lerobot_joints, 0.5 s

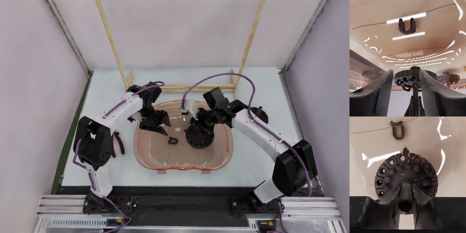R joints 32 88 71 -42 -23 -37, 278 -74 160, 19 59 -79, 97 -26 3, 15. L joints -28 109 88 -67 15 -102, 295 68 128, -7 -24 -97, 96 -27 0, 41. Camera -160 -7 976, 52 3 -85, 1 -100 -4
{"right_j1.pos": 31.7, "right_j2.pos": 88.0, "right_j3.pos": 70.9, "right_j4.pos": -42.4, "right_j5.pos": -23.4, "right_j6.pos": -37.1, "right_grip.pos": 17, "left_j1.pos": -28.0, "left_j2.pos": 108.8, "left_j3.pos": 88.2, "left_j4.pos": -66.9, "left_j5.pos": 14.6, "left_j6.pos": -101.9, "left_grip.pos": 47}

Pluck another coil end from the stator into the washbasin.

{"right_j1.pos": 31.6, "right_j2.pos": 89.7, "right_j3.pos": 74.4, "right_j4.pos": -46.0, "right_j5.pos": -32.5, "right_j6.pos": -41.9, "right_grip.pos": 0, "left_j1.pos": -30.4, "left_j2.pos": 112.4, "left_j3.pos": 96.4, "left_j4.pos": -69.4, "left_j5.pos": 16.8, "left_j6.pos": -82.0, "left_grip.pos": 46}
